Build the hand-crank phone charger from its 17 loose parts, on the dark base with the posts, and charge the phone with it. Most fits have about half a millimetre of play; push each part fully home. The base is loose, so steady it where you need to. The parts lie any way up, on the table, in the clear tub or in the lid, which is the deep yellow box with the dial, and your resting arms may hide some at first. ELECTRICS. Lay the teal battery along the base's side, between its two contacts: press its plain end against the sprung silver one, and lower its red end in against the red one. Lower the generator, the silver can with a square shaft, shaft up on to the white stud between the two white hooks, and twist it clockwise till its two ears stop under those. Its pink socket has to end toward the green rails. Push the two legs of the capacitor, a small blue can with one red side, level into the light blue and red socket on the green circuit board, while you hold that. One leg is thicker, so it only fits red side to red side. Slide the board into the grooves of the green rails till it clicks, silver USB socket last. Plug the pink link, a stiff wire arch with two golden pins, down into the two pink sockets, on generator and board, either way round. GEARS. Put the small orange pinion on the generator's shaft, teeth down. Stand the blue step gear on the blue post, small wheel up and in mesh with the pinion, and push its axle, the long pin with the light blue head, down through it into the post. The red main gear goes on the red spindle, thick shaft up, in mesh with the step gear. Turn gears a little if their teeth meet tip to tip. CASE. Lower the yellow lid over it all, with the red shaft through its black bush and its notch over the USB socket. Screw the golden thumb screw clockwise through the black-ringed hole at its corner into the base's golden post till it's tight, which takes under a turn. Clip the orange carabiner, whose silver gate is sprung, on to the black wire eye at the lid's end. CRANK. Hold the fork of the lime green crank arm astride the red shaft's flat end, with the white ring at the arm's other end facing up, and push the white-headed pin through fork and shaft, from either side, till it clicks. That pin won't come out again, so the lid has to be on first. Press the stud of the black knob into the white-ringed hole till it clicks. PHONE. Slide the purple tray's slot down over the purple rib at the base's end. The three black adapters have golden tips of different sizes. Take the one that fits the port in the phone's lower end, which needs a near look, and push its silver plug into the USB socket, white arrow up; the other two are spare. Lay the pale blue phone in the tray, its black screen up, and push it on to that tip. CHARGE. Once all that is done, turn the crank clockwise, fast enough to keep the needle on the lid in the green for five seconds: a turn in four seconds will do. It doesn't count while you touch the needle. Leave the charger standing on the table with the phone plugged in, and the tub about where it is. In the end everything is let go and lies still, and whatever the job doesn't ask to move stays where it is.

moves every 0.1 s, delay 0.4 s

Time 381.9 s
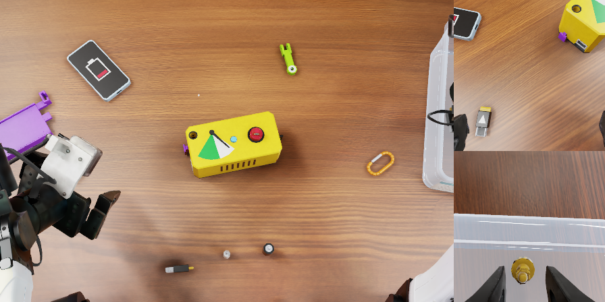C572 R621718326551586492486499401028 L451690301534577555585500447093

R498501503
R498501503
R498501502
hold
hold
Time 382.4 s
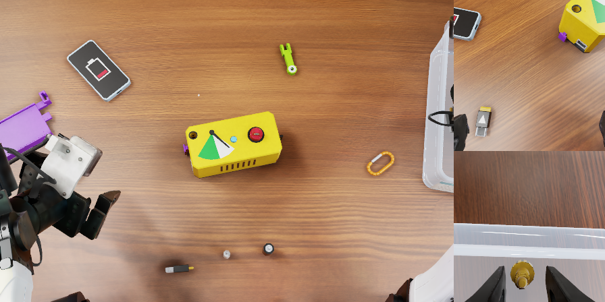C572 R622718326551586492486499401028 L451690301534577555585500447093

hold
hold
hold
R501499500500500499473
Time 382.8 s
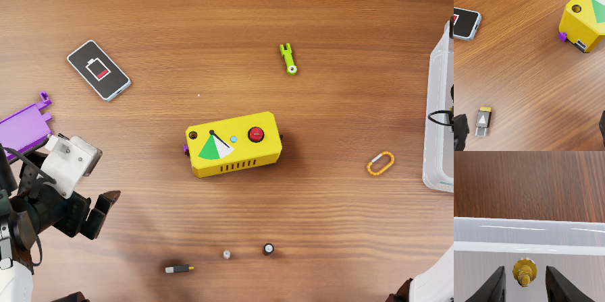C572 R621719327550587493486500401028 L451690301534577555585500447093

R500499500500500499473
R500499500500500499492
R500499500500500499492
R500499500500500499492
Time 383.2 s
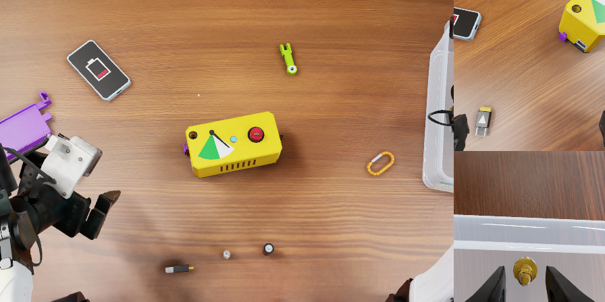C572 R621719327549587493486500401019 L451690301534577555585500447093

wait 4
R502485501 L505499505499498495500
R503470503502500499492 L509497509498496489500
R504458508504500498492 L512496512498494486500
R505444514508500498492 L515493514497493483492
R506435516509500497492 L518492514496492480492
R505445514509500497492 L515492511497493484500
